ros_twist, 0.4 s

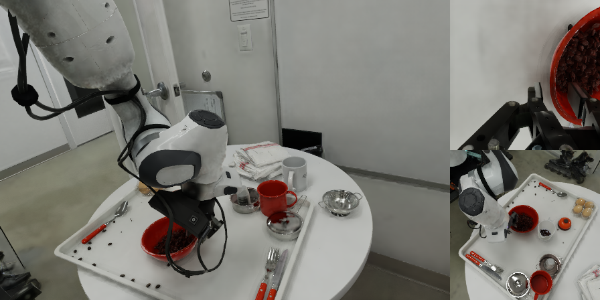R 520 -79 81, 1 31 -95, 1 95 31, 31. Camera 120 -516 576, 72 55 -43, 54 -83 -14

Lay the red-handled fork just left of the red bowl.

twist: {linear: {x: -0.026, y: -0.133, z: -0.009}, angular: {x: -0.22, y: -0.03, z: 0.12}}
gripper: {position: 0.025}
